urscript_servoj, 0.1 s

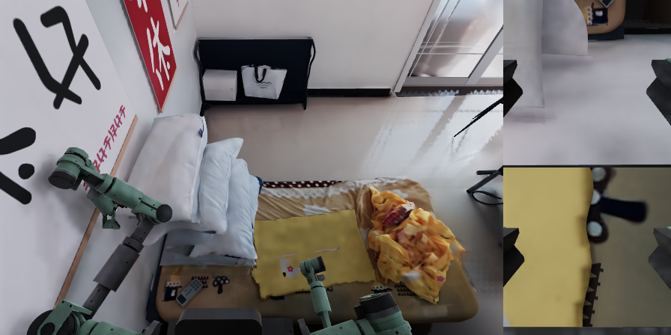R joints 105 -99 -78 -68 -25 80 88, 361 -428 87, 7 -39 -92, -98 -18 0, 75. L joints -7 97 44 101 108 -142 0, 402 418 739, 0 0 -100, -100 1 0, 75. Camera -109 -61 1609, 65 0 -76, 0 -100 0
servoj([1.8401, -1.7322, -1.3571, -1.1953, -0.4304, 1.3888, 1.5317]) # right
rq_move(0) # right
servoj([-0.1137, 1.6899, 0.7594, 1.7558, 1.8897, -2.4849, -0.0017]) # left
rq_move(0) # left

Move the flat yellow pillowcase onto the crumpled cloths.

servoj([1.8567, -1.7136, -1.3491, -1.0960, -0.4265, 1.3158, 1.5569]) # right
